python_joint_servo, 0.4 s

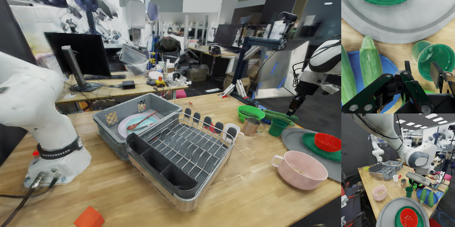R joints -46 41 26 -98 -13 128 -34, 594 -226 130, -7 16 -98, -30 94 18, 34. Camera 193 573 520, 80 -25 -55, -28 -96 2
arm.servo_j([-0.800, 0.711, 0.458, -1.715, -0.228, 2.230, -0.600])
arm.gripper.move(0.034)

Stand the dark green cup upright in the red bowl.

arm.servo_j([-0.801, 0.759, 0.474, -1.656, -0.202, 2.194, -0.625])
